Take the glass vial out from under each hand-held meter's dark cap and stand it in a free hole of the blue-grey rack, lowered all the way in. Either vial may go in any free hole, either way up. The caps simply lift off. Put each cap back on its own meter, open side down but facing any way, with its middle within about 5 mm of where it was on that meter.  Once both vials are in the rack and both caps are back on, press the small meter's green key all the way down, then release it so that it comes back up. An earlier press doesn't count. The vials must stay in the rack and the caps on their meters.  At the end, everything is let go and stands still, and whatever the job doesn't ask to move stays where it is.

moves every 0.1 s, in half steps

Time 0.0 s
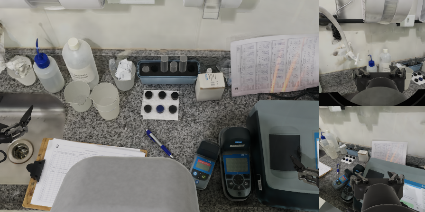C567 R593744320470558576593501536090e585711177 L406739355532523592594499467090e380750204

R496500504e504500502
R482500516502494502500e515504512
R460498532504488504500e530506525
R437498548503482508500e546508539
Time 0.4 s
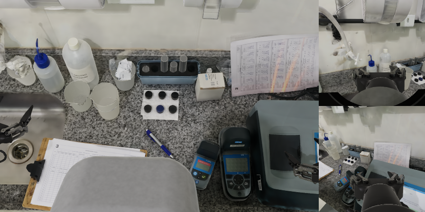C567 R588743324465556575591503540090e588711180 L406739355532523592594499467090e380750204

R416496558503476510500e559510554
R397494566503470510500e569508570
R382494568503468510500e576504584
R365492564503464508500e578500599
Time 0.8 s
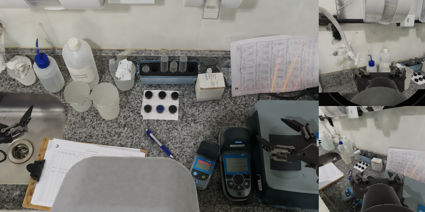C567 R568742336447551568582509557090e601712194 L406739355532523592594499467090e380750204

R349492555499460508500e581492613
R339494543497456506500e579480629
R336500531496454502500e574468640
R340506515492456497500e563454649
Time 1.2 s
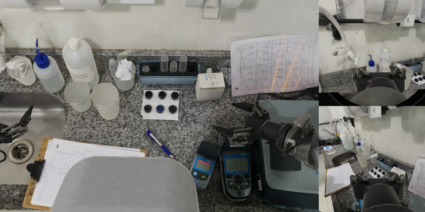C567 R537741344428549549562514578090e615708218 L406739355532523592594499467090e380750204

R345514500489456493500e550438654
R357524483487456489500e536422657
R376536473486460482500e518406655
R397550463484464476500e500396649
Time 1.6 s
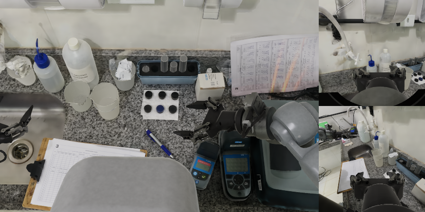C567 R510746340422559523540518590090e621693247 L406739355532523592594499467090e380750204

R420562455485466470500e483384641
R452564459488472465500e465372627
R480566464488478463500e448366613
R508568467488482459500e433366598
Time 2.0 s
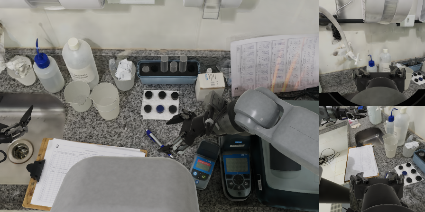C567 R501759332435576503528520594090e614669270 L406739355532523592594499467090e380750204

R535566475491486455500e421368582
R554560486495490453500e411374565
R571552495497496453500e406382550
R584538503499498456500e402390534
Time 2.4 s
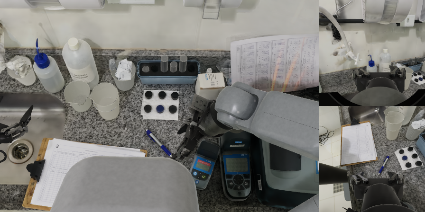C567 R512770329460592497530516594090e598646283 L406739355532523592594499467090e380750204

R591526510500500458500e403402522
R591516518504504460500e408416512
R586506519506504464500e415428505
R579498516505504470500e424442500
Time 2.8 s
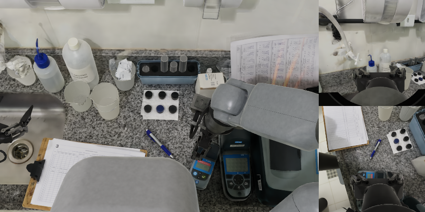C567 R528774332484599499535506593090e582631285 L406739355532523592594499467090e380750204

R565494515504504476500e438456498
R549494511504504482500e454470497
R531496509501502488500e472482499
R516498504e486492501
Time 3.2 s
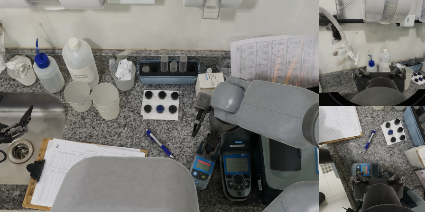C567 R536773334494600501537501593090e573625285 L406739355532523592594499467090e380750204

R506500503
hold
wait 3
R500512498500500500492
R498524498500500500492
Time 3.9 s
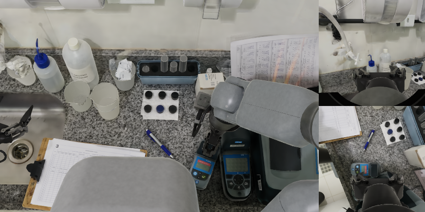C567 R537773335495600502537500593089e573625286 L406739355532523592594499467090e380750204

R498530496500500500484e465496526
R497532494500498502484e457494528
R507532493498498498484
R503532492498498498484
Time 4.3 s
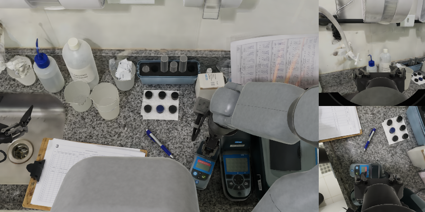C567 R536780334494600502536501593066e567626291 L406739355532523592594499467090e380750204

R500526496500500498489
R498526498500500500493e486510523
R496528500e487512525
R502532498
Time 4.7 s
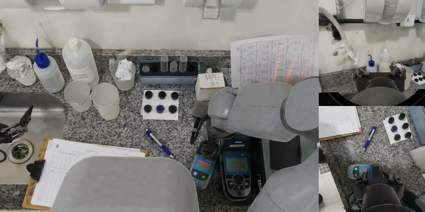C567 R536785334494600502536501593058e566628296 L406739355532523592594499467090e380750204

R500532500
R498528498
R498514500500500500492
R498504500500500500492
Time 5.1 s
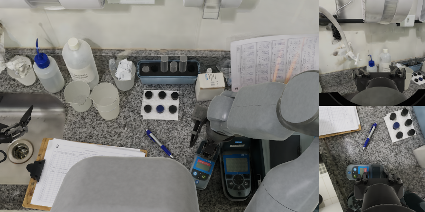C567 R536789333494600501537501593053e566631299 L406739355532523592594499467090e380750204

R498500504500500500484
R498500504500498500484
R498500502500498500484
R498500500500500500484
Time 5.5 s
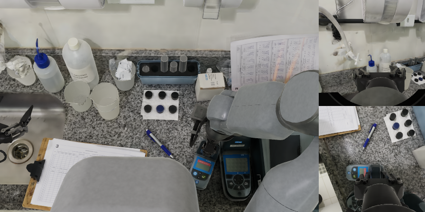C567 R536789334494600501536501593040e565631299 L406739355532523592594499467090e380750204

R498500500500500500484
R500500500500500500492
R500500500500500500492
R500488500500500500492
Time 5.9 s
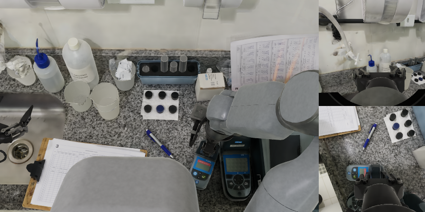C567 R536789334494600501536501593039e565630299 L406739355532523592594499467090e380750204

R500476500
R500468502
R502468502
R502468502
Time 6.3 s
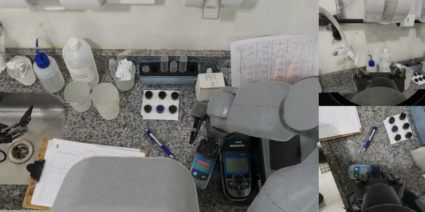C567 R535784334494600501536501593039e565627295 L406739355532523592594499467090e380750204

R504468500
R504468502
R502468502
R502478502
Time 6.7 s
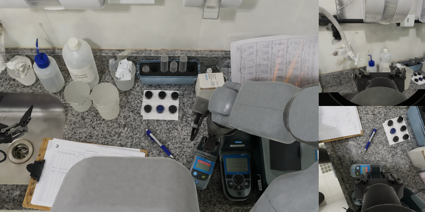C567 R535778334494600501536501593039e565624290 L406739355532523592594499467090e380750204

R494480503
R486480503
R485484505
R494492503
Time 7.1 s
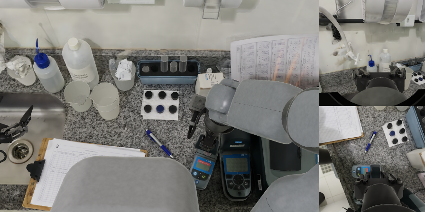C567 R534775334494600501536501593039e564622289 L406739355532523592594499467090e380750204

Re488494499
Re490494499
hold
hold
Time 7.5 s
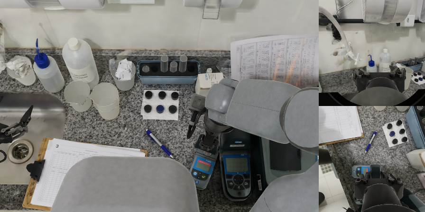C567 R533775334494600501536501593039e564623289 L406739355532523592594499467090e380750204

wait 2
R488496519502498504490e516510504
R467486567504494517490e561536512
R457470622509492529490e611572518
R480458653513500533490e635598512
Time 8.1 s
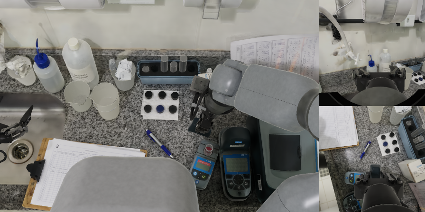C567 R529770350483598504531501595039e575630290 L406739355532523592594499467090e380750204

R513456644513510530490e625602501
R528470597508512519490e585576495
R516488542503508510490e541538496
R501498510
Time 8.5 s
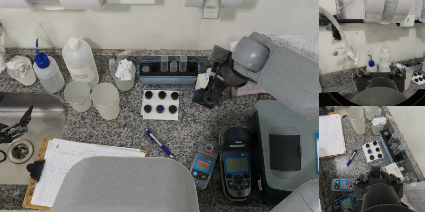C567 R533765366473596510536500593039e591643290 L406739355532523592594499467090e380750204

R496502500
R496500500
R496500500
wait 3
Le496498502
L500496504e488492503
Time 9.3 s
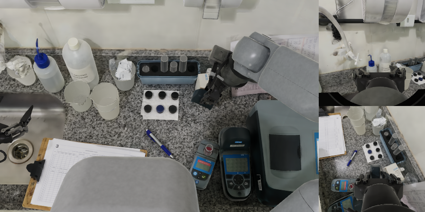C567 R532765366472596510536501593039e591643290 L407739355532523592594498467090e379749205

L497492508500502504500e473484507
L497488510499504506500e461474512
L497486514499504508500e450464515
L498482518499504508500e441454522
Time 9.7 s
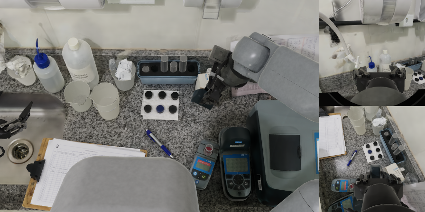C567 R532765366472596510536501593039e591643290 L407736358534524591593502464090e371743208

L504478523499506510500e435444529
L507478527499506510500e430434537
L515474530499508510500e427426545
L523474533497508512500e428418557
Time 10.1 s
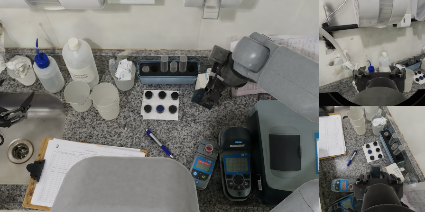C567 R532765366472596510536501593039e591643290 L410731363537528589591508460090e357730217

L532474536497510512500e430410569
L546476537497512510500e437404580
L556480540495512510500e444400591
L570482538495512510500e455398604
